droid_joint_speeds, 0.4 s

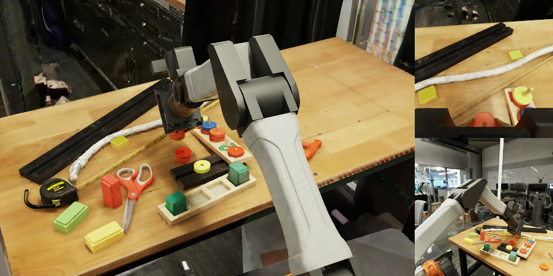R joints 3 144 108 -5 1 0, 622 32 46, 75 3 -66, 5 -100 2, 33. Camera -289 263 669, 78 -26 -57, -32 -95 0

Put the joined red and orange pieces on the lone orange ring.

[-0.25, -0.31, -0.20, 0.02, -0.25, -0.29, 0.62]
